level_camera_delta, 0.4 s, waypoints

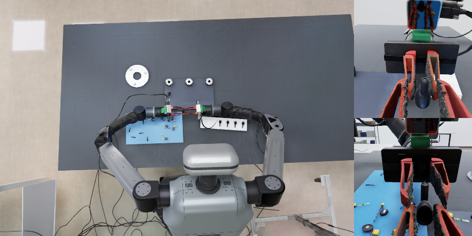R 48 1386 222, -100 -1 -5, -5 -1 100, 13. L 29 1374 223, 100 0 4, 4 0 -100, 24. Camera 1482, 0 99 13, 100 0 0

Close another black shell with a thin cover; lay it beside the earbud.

R501501501500500500487 L497501500500500500501
